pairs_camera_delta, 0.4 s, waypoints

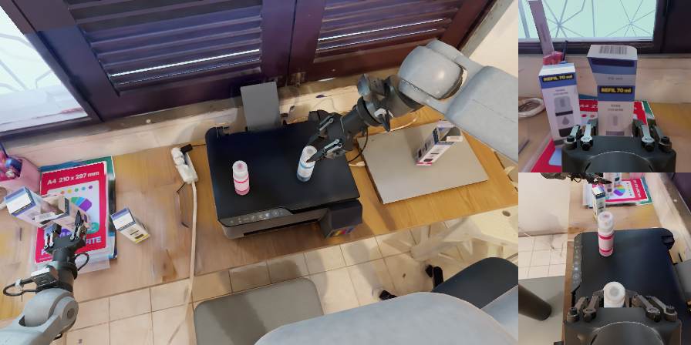R 116 -43 769, -57 43 70, -14 -89 43, 32. L -535 123 924, -29 -66 69, 95 -28 14, 49. Camera 985, 0 -43 -90

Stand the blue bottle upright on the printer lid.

R: position x=+1 y=+3 z=+7 rotation rx=-0.1 ry=+0.1 rz=-0.1 grip=-10 | L: position x=+0 y=+0 z=+0 rotation rx=-0.1 ry=+0.0 rz=-0.1 grip=-4
